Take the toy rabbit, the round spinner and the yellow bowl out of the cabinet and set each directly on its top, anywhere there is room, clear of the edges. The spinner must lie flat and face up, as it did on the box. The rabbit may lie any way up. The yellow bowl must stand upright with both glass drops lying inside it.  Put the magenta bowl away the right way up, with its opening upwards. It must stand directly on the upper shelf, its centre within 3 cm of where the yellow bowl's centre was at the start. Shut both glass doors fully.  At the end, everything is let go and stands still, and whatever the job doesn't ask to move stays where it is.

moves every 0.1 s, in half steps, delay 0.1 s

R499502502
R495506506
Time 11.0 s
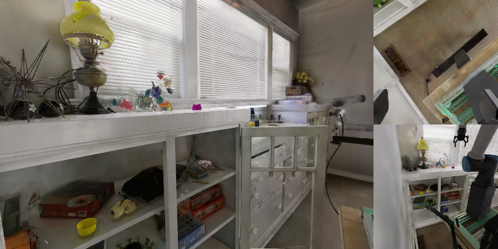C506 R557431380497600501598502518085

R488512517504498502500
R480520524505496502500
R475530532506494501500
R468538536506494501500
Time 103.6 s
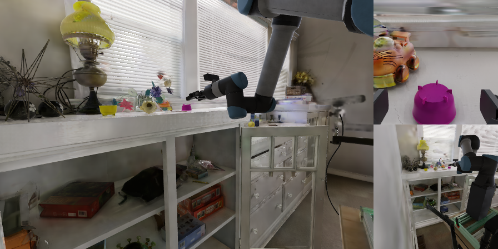C506 R507494498431524568571501571085

R497514503
R495514502
R495514502
R496514500
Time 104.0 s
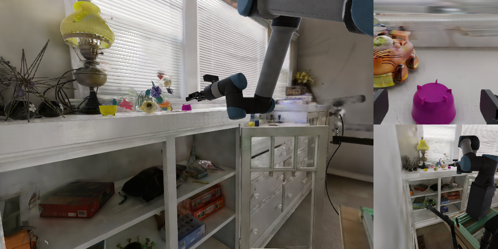C506 R507495499431524568571501571085

R497514501
R497516503501500498500
R497514503
R497514503
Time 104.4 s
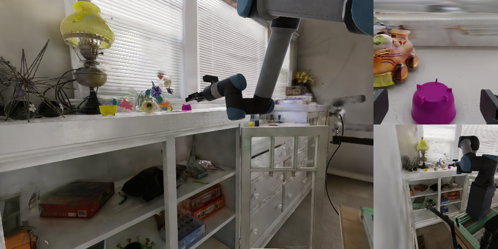C506 R506496500431524569571500571085

R497512501
R496514500
R496512500
R498512499
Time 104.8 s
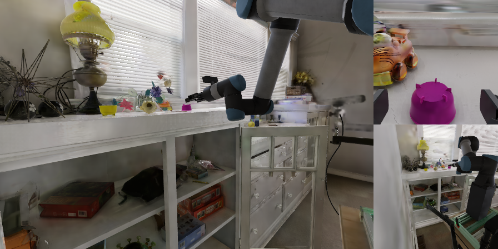C506 R506496500431524569571500571085

R498510499
R498510499
R498510499
R500506500
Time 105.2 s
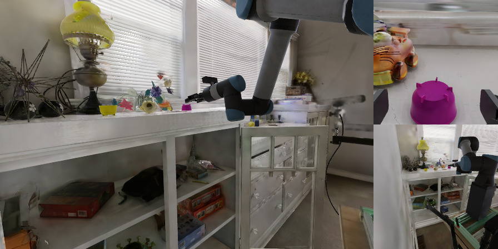C506 R506497500431524569571500571085

hold
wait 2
R493508506
R485514513
R478518519
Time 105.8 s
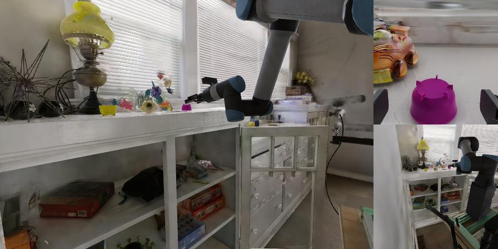C506 R505499501431524569571500571085

R478518519
R479518517
R483516514
R486510511
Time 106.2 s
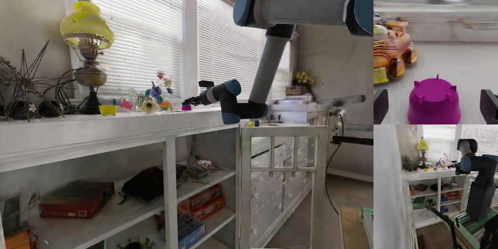C506 R501502504431524569571500571085

R489508510
R489506510
R489508510
R489506510
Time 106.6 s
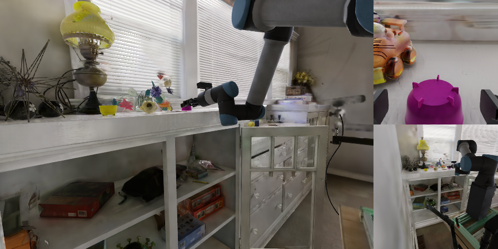C506 R499503506431524569571500571085

R492504507500500500460
R496502505500500500460
R500500500500500500460
R498500499500500500460
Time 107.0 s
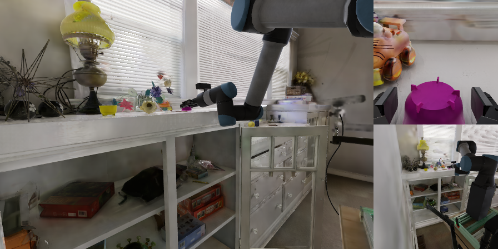C506 R498503507431524569571500571054

R498500499500500500460
R500500500500500500460
R500500500500500500460
R500500500500500500460
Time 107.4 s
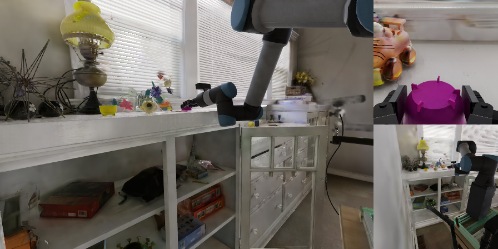C506 R498504507431524569571500571051

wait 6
R507466485494500504490
R510430472490502508490
R521416448479504517490
R524426436475504522490
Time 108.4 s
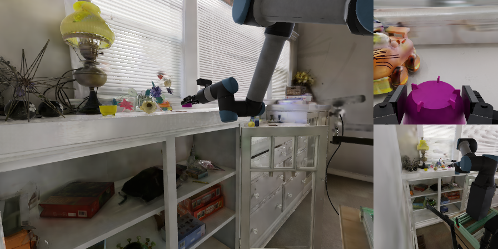C506 R500495502431525568571508570051

R529438425471504526490
R529436425471504524490
R531438426471506524490
R529436425471506524490
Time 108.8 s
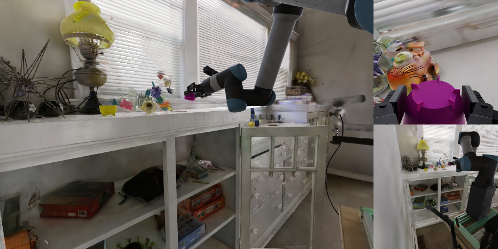C506 R505486489429528565570531564051

R529436425472506527490
R529436425471504526490
R531438426471504524490
R529438425471504524490
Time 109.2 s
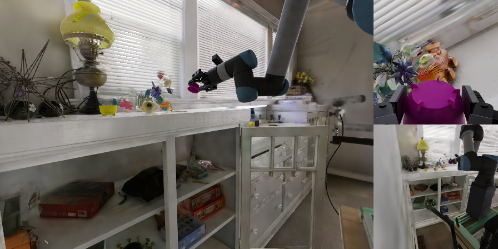C506 R510477475426528561565553554051

R519456452484504517490
R510476478494502508490
R502492501
R500494500
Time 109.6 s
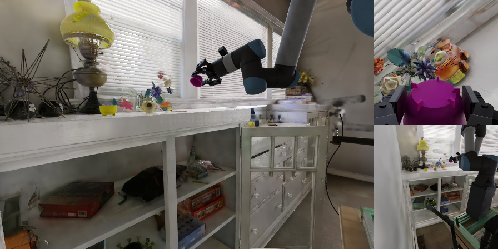C506 R512472469425528561562562548051

R500494500
R500494500
R500496500
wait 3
R489510484497500501490
R461544436489502506490
R426588366478504510490
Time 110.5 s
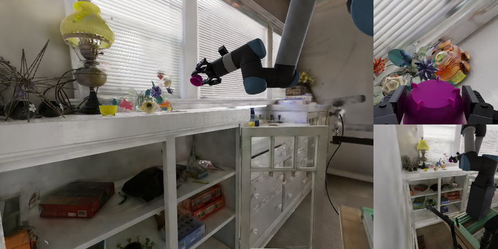C506 R510473466425528561562563547051

R408626294467508514490
R417636246464508517490
R452592323475506513490
R475582316475506513490
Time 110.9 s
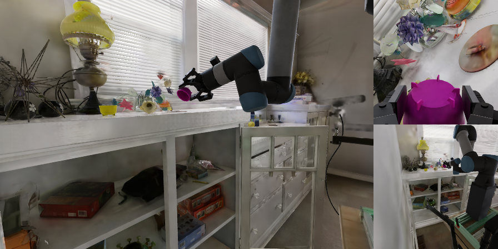C506 R496494427425532558557576531051

R495574305472508514490
R509586250466510518490
R527558304474508515490
R526536374483506508490
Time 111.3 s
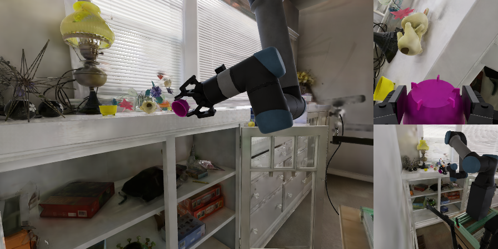C506 R497505393425534557550585515051

R515518443492502503490
R505508485
R501506498
R501506498
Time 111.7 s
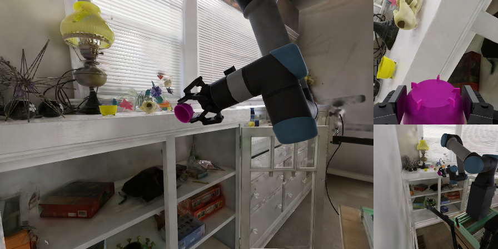C506 R499506386425534557549586512051

R501506498
R501504498
R501504498
hold
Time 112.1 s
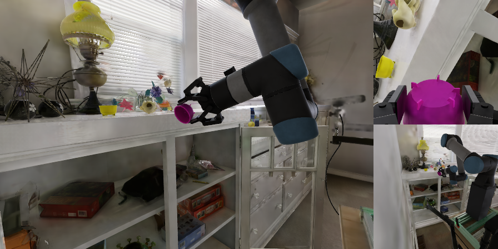C506 R499507386425535556549586512051

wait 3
R497502501
R489510504497502503490
R476524509490502507490
R463540514484504512490
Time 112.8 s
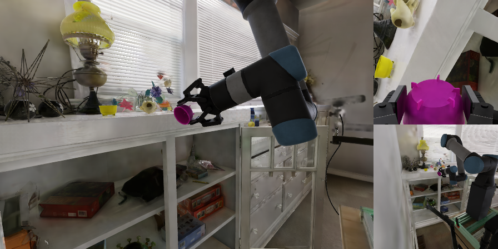C506 R497508386425535556548587510051

R452552520480504515490
R439564523477506518490
R429574525471508520490
R421582526466508522490
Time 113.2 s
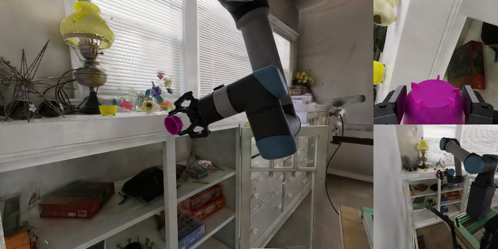C506 R487519390423534554538592495051

R413590527463508525490
R407596526462508527490
R404600523458510530490
R401602519455510528490
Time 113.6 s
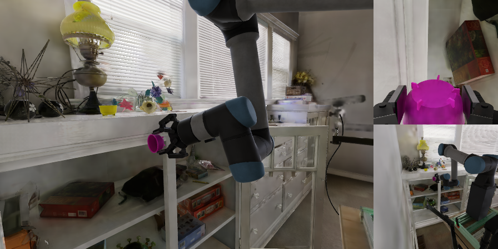C506 R471536395420534550522593471051

R400604517452510529490
R399606514450510528490
R401604510449512530490
R404600505448512527490
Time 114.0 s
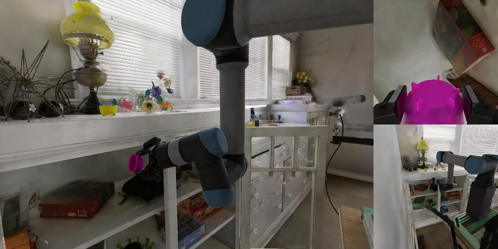C506 R453554398418534545503582443051

R406596500448512527490
R412592496449510525490
R418588492449510525490
R424582488450510524490
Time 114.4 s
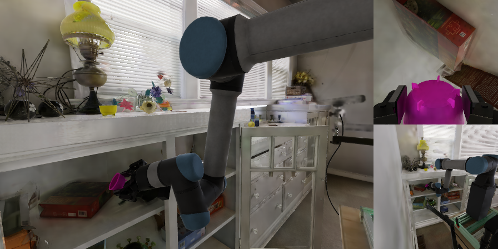C506 R437571398415534540486559421051

R430574484451510522490
R438568481453508521490
R445560480456508520490
R453554479460508517490
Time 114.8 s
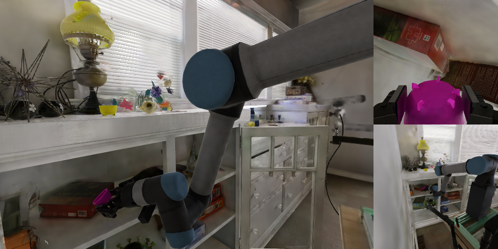C506 R426583395413533535475531408051

R459546479463508514490
R467540481468506512490
R472532483474504510490
R481524485479504508490
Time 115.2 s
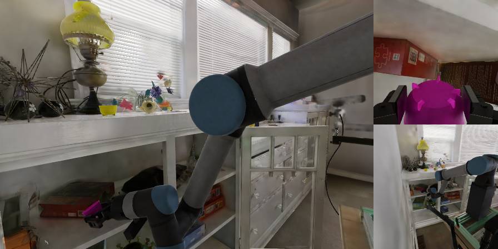C506 R419590392411533532469509405051

R486518487484502506490
R493510492489502504490
R495506496
hold
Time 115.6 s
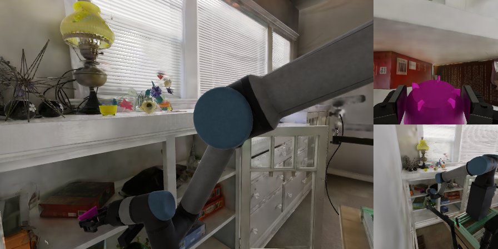C506 R417593390411533531467501406051

hold
hold
hold
R492510503
R486518507
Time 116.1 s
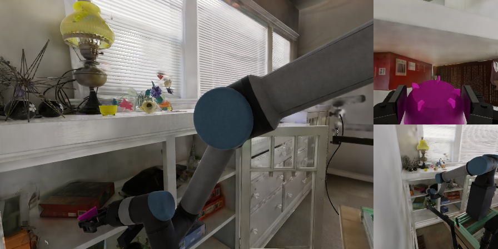C506 R417593390411533531467501406051

R481526507
R481526507
R482524505
R489518504
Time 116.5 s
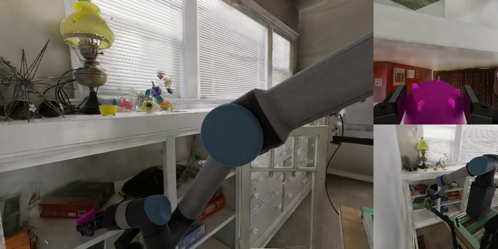C506 R413597391411533531467501405051

R496514500
R500512500
R499512502
R499508502500500500514
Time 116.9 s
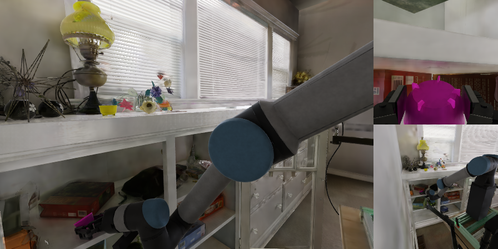C506 R413599392411533531467501405051

R500504500
hold
R502500501500500500496
R499498502500500500489
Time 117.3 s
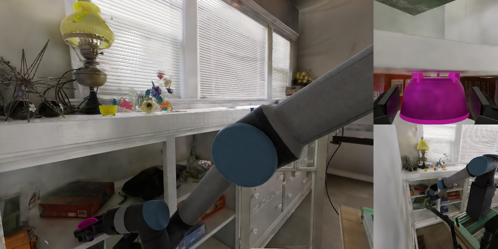C506 R413600391411533531467501405064

R499498502500500500490
R497496503
R498496504
R499496502
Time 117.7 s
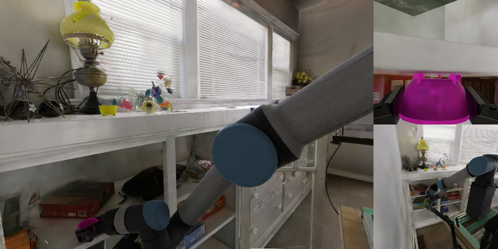C506 R413600391411533531467501405055

hold
R497496501
R497496501
hold
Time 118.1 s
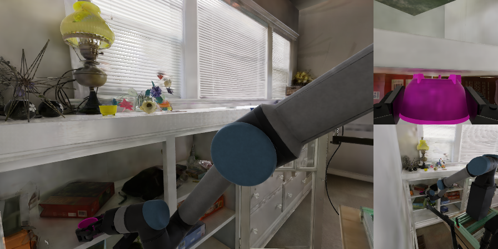C506 R412600392411533531467501405055

R500502500500500500518
R500500500500500500518
R500500500500500500517
R503504499
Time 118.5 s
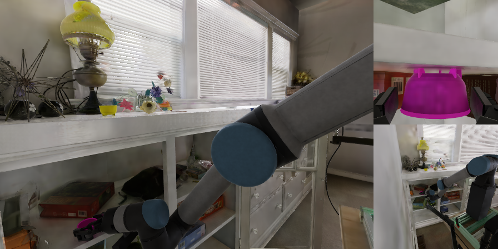C506 R413600392411533531467501405073

hold
hold
R503504499
R503504499
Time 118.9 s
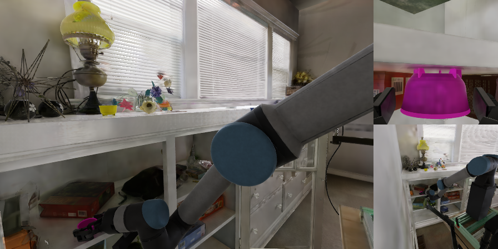C506 R413600392411533531467501405072

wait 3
R528478491
R555456481
R572434475
R567428477
R541452488
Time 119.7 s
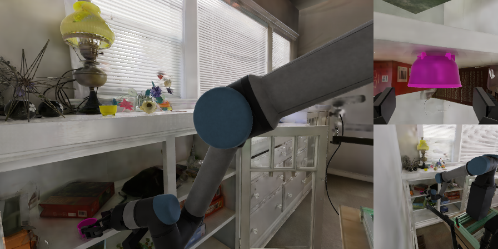C506 R424592387411534531467501405072

R515472496
R494490504
R497492503
R497492503
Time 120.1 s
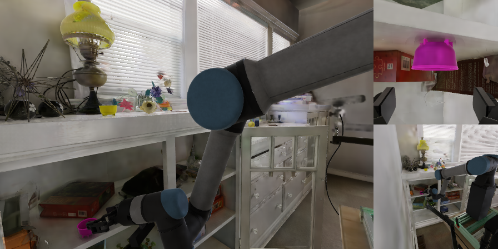C506 R426590387411533531467501405072

R497492503
R497494503
R497496503
R499498502
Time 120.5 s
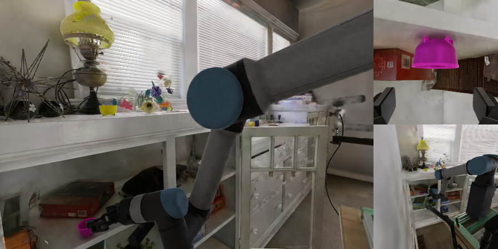C506 R426589387411533531467501405072

hold
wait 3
R525472469502492495500
R550448437503484488500
R570426413504478482507
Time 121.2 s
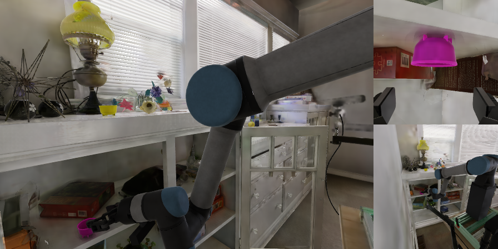C506 R430585382411536528471503404072

R566426411504478482507
R565426409506476483510
R563426408506476483500
R556424405505472478506
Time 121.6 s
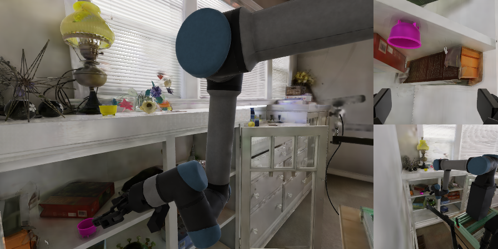C506 R442572367412545516486508401083

R547422400505470474500
R529422401506466472500
R517428404508466473500
R503434411508464473500
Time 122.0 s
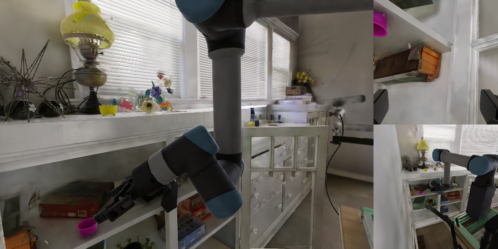C506 R449559350419559501507512401085

R496438415506464472500
R490438419506464472500
R491438417506466472500
R491438417506466472500
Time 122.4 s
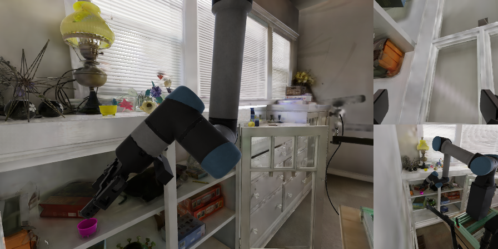C506 R448548335432572488531513406085

R493440418507466470500
R485438416507464470500
R478434413508464473500
R457430411505466474500
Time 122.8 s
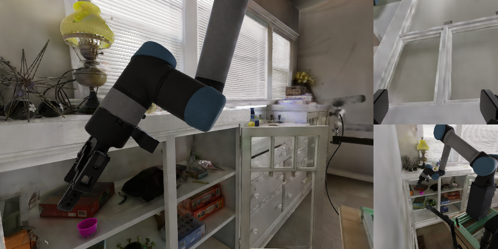C506 R445537321451584478552508415085

R446430410507466475500
R433430411507468475500
R431430410507468475500
R454454442505480485500
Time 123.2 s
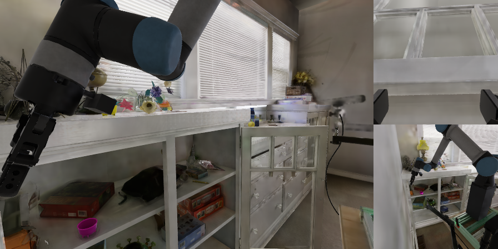C506 R434524305470591473569501428085

R479480473501492492500
R503504499
hold
hold
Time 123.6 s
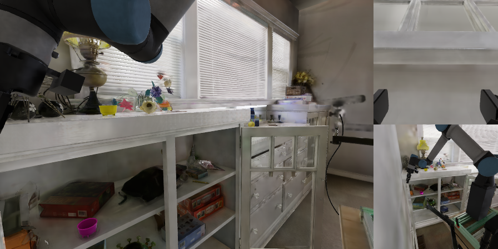C506 R432521302474593472572499430085

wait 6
R498514495
R494524493
R492532490
R491532491
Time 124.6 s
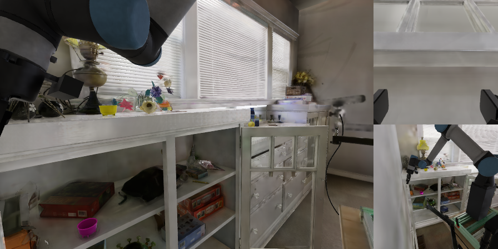C506 R431525301474593473571499430085

R491530491
R491530491
R489530491
R490532489
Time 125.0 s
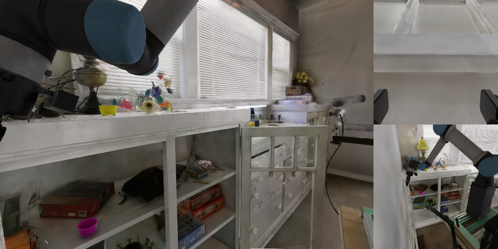C506 R430530299474593473571499430085

R489532491
R492530490
R491530491
R491530491
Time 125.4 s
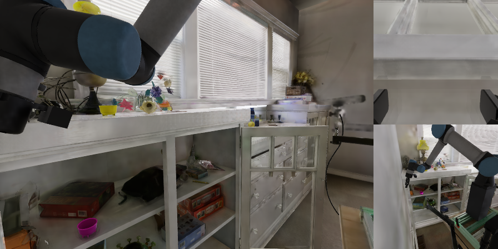C506 R428535298474593473571499430085

R489532491
R489532491
R491530491
R500522504502494501500
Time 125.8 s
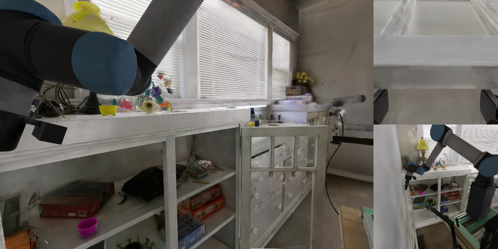C506 R427541296474593473571499430085

R508512517503488499500
R514506528505484498500
R514504533504484495500
R514502533505484498500
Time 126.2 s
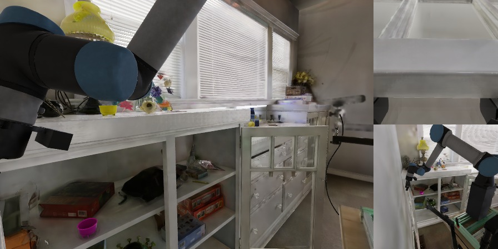C506 R429543300478594473577500436085

R512500527503488497500
R509498528508484497500
R508500532510478493500
R506498536512474492500
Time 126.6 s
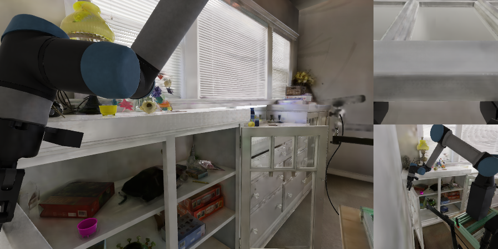C506 R432545304483595474583500445085

R505498537514474493500
R506498536517476492500
R504498535518476495500
R502498534518476495500
